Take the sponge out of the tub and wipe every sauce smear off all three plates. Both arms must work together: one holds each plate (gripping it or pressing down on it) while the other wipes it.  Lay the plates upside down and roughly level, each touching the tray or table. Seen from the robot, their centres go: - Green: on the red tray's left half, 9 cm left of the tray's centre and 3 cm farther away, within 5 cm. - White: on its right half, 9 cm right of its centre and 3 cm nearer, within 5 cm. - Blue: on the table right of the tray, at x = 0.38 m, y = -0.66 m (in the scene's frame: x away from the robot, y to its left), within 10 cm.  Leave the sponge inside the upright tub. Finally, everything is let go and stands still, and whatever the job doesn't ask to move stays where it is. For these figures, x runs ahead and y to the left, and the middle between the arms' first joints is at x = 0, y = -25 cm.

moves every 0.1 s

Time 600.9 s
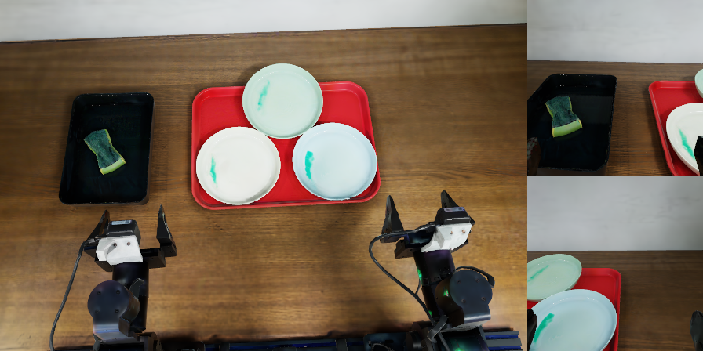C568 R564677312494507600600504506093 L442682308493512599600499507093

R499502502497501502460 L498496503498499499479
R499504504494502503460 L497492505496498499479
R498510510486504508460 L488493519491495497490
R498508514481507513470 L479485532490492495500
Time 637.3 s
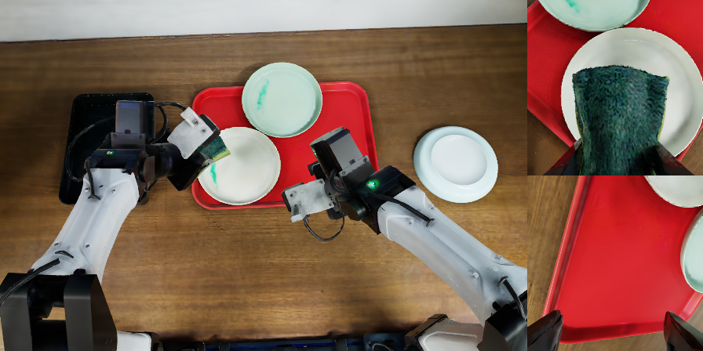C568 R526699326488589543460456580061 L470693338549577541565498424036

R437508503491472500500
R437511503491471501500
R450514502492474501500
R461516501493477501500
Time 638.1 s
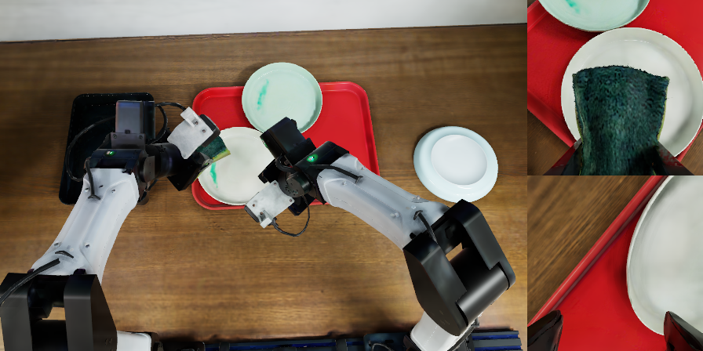C568 R506711327477595522433468567061 L470693338549577541565498424036

R493494501501496501500
R493494501501497501500
R493494502502497501500
R493494502502497501500
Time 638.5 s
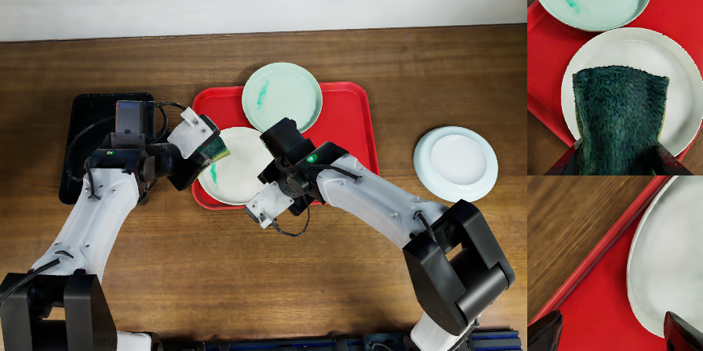C568 R506711326476595522432468566061 L470693338549577541565498424036

R494494502
R495495503
R497496502
R499498501
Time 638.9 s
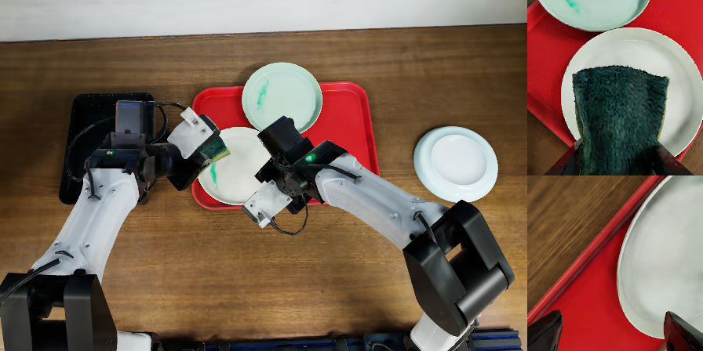C568 R505710327475594523431467564061 L470693338549577541565498424036

hold
hold
hold
R497509503500501501463
R493518507501500502463
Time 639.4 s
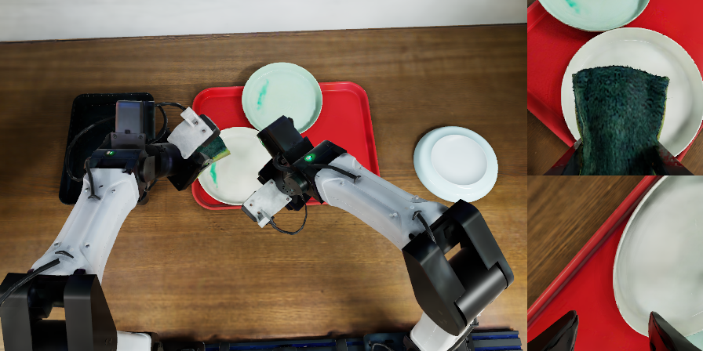C568 R504710328474594524432465564034 L470693338549577541565498424036

R492527509500500502482
R494533506499500501500
R497530503
R500527500
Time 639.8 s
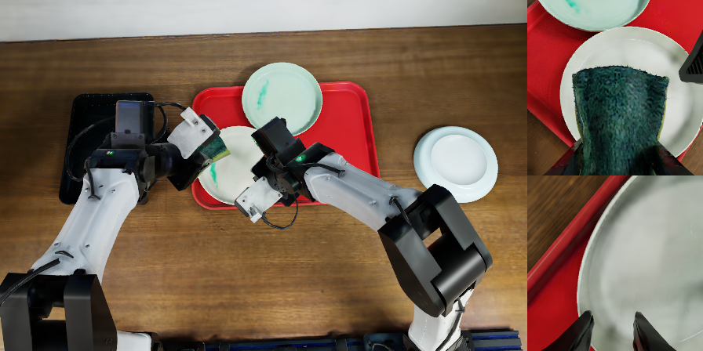C568 R499717333471592526433460562025 L470693338549577541565498424036

R503523496497501498500
R505520495497501498500
R506514494497501498500
R506512494497501498500
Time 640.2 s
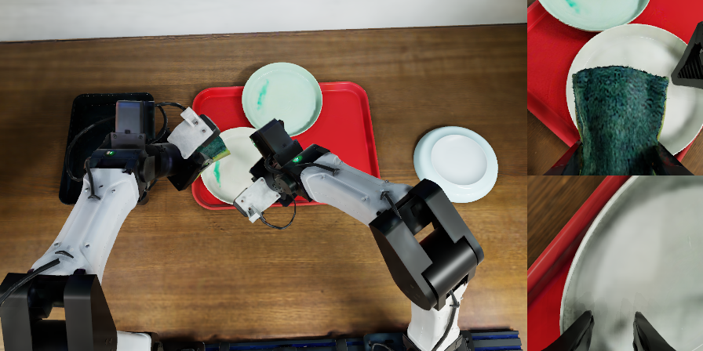C568 R499720334470592526433461562025 L470693338549577541565498424036

R506511493497501498500
R506511494497501498500
R507511494498501498500
R507511494498501498500
R506510493497501498500
R506508494498501498500
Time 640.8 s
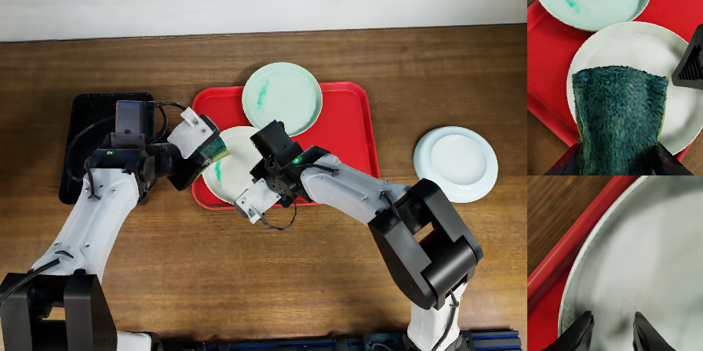C568 R499721333471592526432461563024 L470693338549577541565498424036

R505507495498501498500
R505507495498501498500
R505506496
R505506496
R505506496
R505506496
R504506496
R504506496
R504506496
R504506496
R504506496
R504506497
R504506496
R504506497
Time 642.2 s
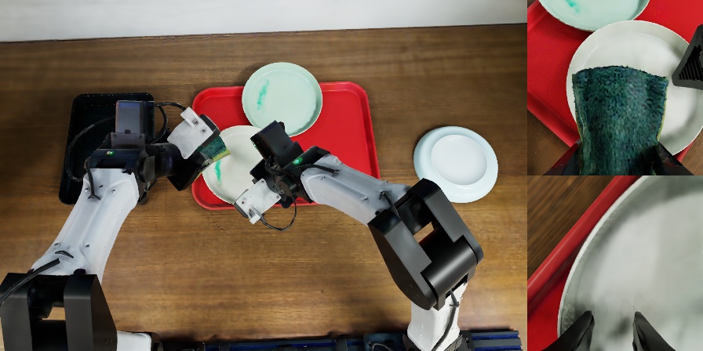C568 R499721333471592526433461563024 L470693338549577541565498424036

R505503496498500498475
R506501495498500498476
R503498498500500499493
R501497500
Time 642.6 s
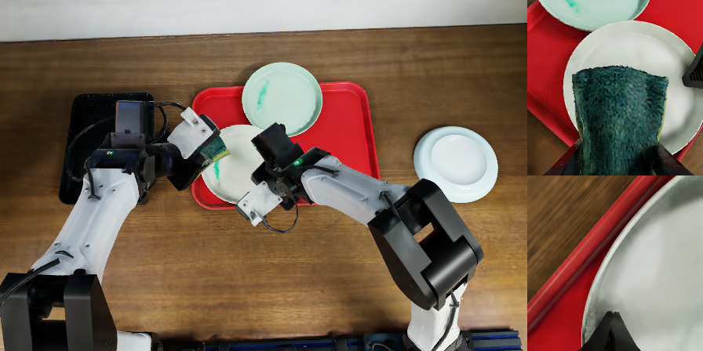C568 R500722332472593524432463563000 L470693338549577541565498424036

R501497500
R502497500
R502497500
R502497500
R501497500
R501497501
R500497501
R500497501
R500497501
R500497501
R500497501
R500497501500500501524
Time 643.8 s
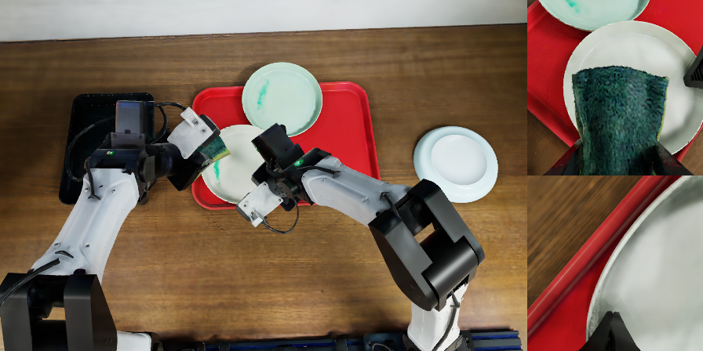C568 R500722332472593524432463563004 L470693338549577541565498424036

R499497501500500501524
R500498501500500500516
hold
hold
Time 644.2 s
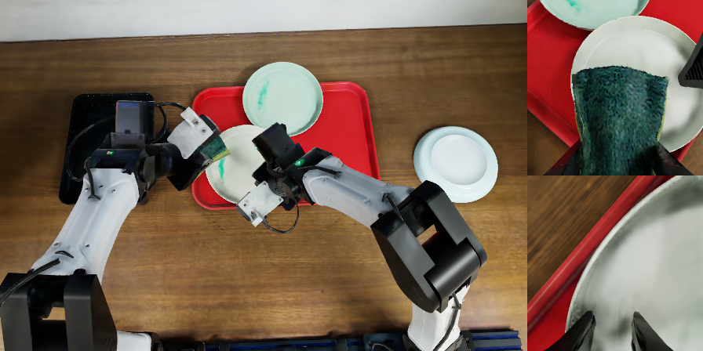C568 R500721332472593525432462563023 L470693338549577541565498424036

hold
R503488498
R507475494
R509463493
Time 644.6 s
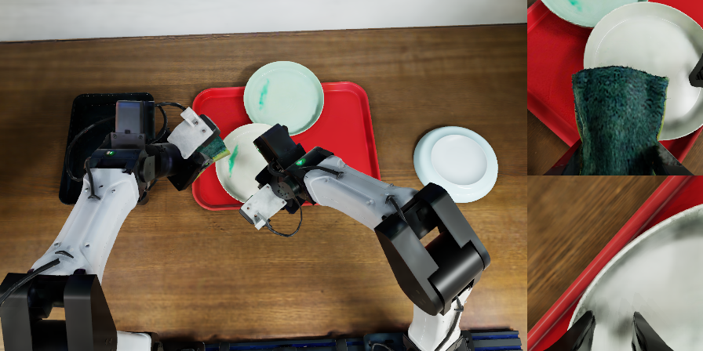C568 R503720328476595520431468565023 L470693338549577541565498424036

R506452498504500504500
R500459504506500505500
R495470509507500506500
R494480511506500505500
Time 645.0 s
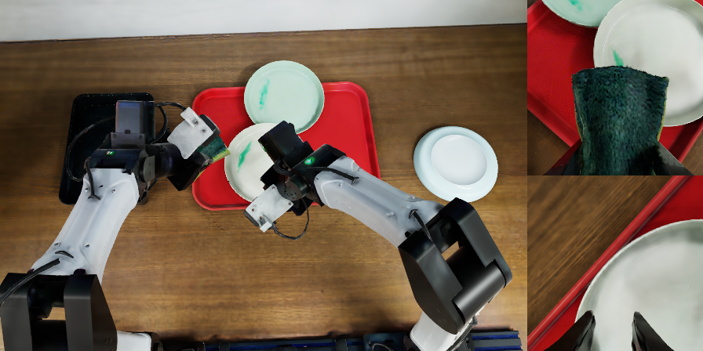C568 R505713325476595520431469565023 L470693338549577541565498424036

R494483510505500504500
R494484510505500504500
R494483511505500505500
R494484510505500504500
R495486509504500504500
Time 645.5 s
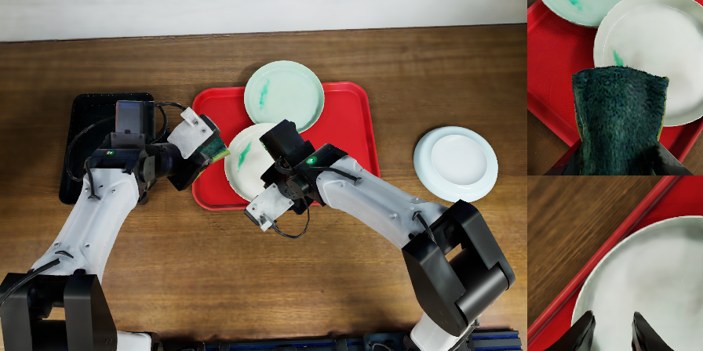C568 R505711326475594521431467565023 L470693338549577541565498424036

R494489508503500503500
R496494506502500502500
R497497503
hold
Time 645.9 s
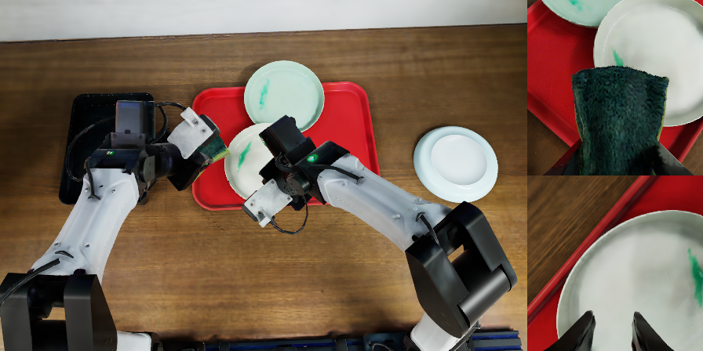C568 R504709328473593524432464564023 L470693338549577541565498424036

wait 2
R500494500
R501489500
R517486496500500501500
R532486492
